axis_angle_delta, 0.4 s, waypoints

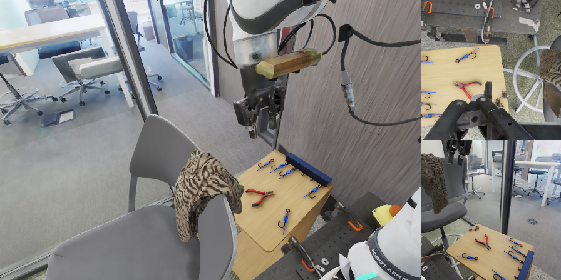R 346 133 500, -31 7 -95, 0 100 7, 63. Camera 70 435 840, 65 -35 -67, -54 -83 -9

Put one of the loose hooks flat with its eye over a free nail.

position: -2.1 -3.0 -11.6; rotation: 0.23 -0.24 0.94 33.2; gripper: 3.1
